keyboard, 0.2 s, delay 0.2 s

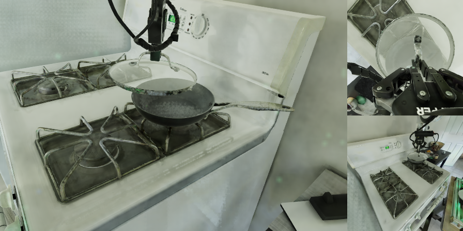R -33 167 527, -6 100 -6, 5 6 100, 16. Camera 351, 2 53 85, 100 -5 0

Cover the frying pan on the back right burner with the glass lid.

> a2 w1 x16
